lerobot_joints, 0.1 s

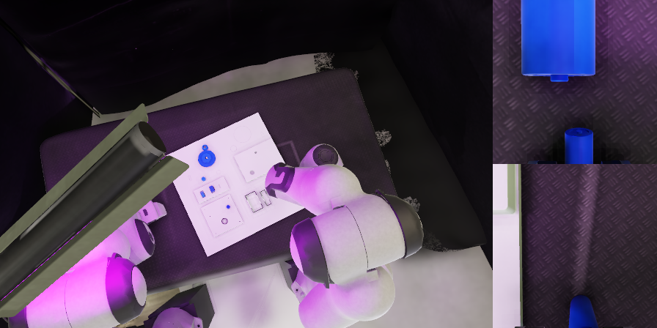R joints 19 11 -24 -163 35 172 0, 334 -329 51, 0 0 -100, 11 -99 0, 29. L joints -5 20 2 -158 -15 178 50, 365 258 15, -1 0 -100, 13 -99 0, 24. Camera 194 -61 1257, 20 -7 -98, -32 -95 0
{"right_j1.pos": 19.0, "right_j2.pos": 11.5, "right_j3.pos": -23.5, "right_j4.pos": -162.8, "right_j5.pos": 34.7, "right_j6.pos": 171.9, "right_j7.pos": 0.1, "right_grip.pos": 38, "left_j1.pos": -5.0, "left_j2.pos": 20.0, "left_j3.pos": 2.1, "left_j4.pos": -158.1, "left_j5.pos": -15.5, "left_j6.pos": 177.8, "left_j7.pos": 50.4, "left_grip.pos": 31}

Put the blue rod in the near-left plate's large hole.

{"right_j1.pos": 14.4, "right_j2.pos": 14.4, "right_j3.pos": -18.6, "right_j4.pos": -161.1, "right_j5.pos": 38.9, "right_j6.pos": 173.1, "right_j7.pos": -4.8, "right_grip.pos": 40, "left_j1.pos": -5.0, "left_j2.pos": 20.0, "left_j3.pos": 2.1, "left_j4.pos": -158.1, "left_j5.pos": -15.5, "left_j6.pos": 177.8, "left_j7.pos": 50.4, "left_grip.pos": 32}
